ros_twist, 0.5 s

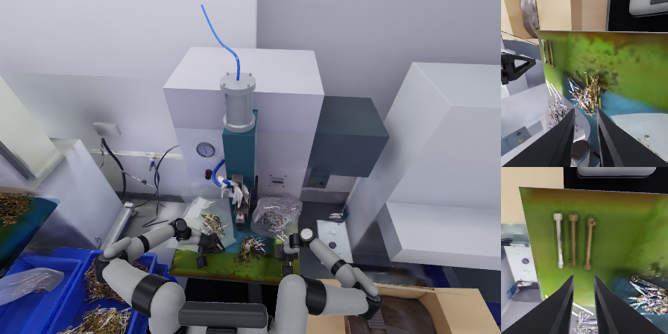R 359 -203 78, 2 1 -100, 2 100 1, 21. L 361 90 150, -4 -67 -74, 4 74 -67, 22. Camera -122 -59 1201, 69 2 -72, 3 -100 0

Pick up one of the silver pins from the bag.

right_twist: {linear: {x: 0.116, y: -0.054, z: 0.003}, angular: {x: 0.03, y: -0.21, z: 0.23}}
right_gripper: {position: 0.022}
left_twist: {linear: {x: 0.005, y: -0.001, z: 0.004}, angular: {x: 0.00, y: -0.01, z: 0.00}}
left_gripper: {position: 0.021}
